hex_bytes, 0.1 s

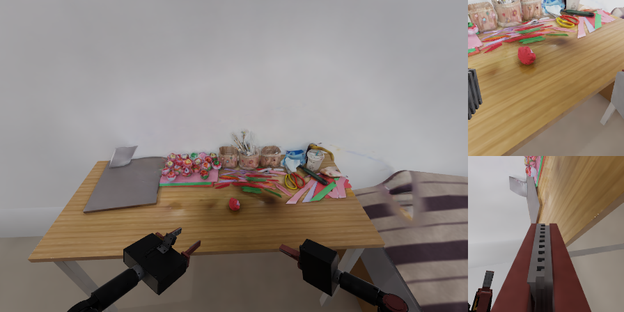R 151 674 385, -72 27 64, 20 96 -18, 0. L -149 598 378, 54 34 77, 82 -1 -57, 70. Base. Camera 829, -1 61 79, 100 1 0

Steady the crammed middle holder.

800800800800800800FFF80080080080080080000083E7F0801
